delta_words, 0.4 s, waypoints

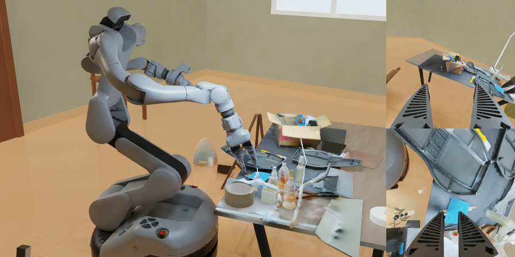R 241 779 1663, 40 91 -14, 90 -41 -11, 36. L 79 615 2213, 89 35 -29, -19 -29 -94, 119. Base. Camera 824, 0 34 94, 100 0 0

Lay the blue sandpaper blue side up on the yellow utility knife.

R left 26 up 32 away 11 tipaway 0 open 14 L right 0 B500500500
